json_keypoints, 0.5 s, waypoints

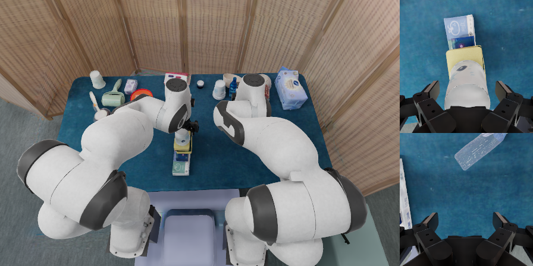R 382 -180 211, 0 0 -100, 5 -100 0, 85. L 357 66 190, 1 0 -100, -8 -100 0, 85. Camera -154 -42 1141, 48 3 -88, 8 -100 1
{"right": {"points": [381.6, -180.0, 331.4, 379.3, -128.0, 211.3, 384.7, -232.6, 211.5]}, "left": {"points": [356.6, 66.4, 309.7, 353.2, 13.7, 189.9, 361.5, 118.3, 189.6]}}

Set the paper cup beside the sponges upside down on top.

{"right": {"points": [381.6, -179.9, 331.4, 379.2, -128.1, 211.2, 384.8, -232.6, 211.6]}, "left": {"points": [354.2, 76.2, 389.9, 350.8, 23.7, 269.9, 358.4, 128.5, 269.8]}}
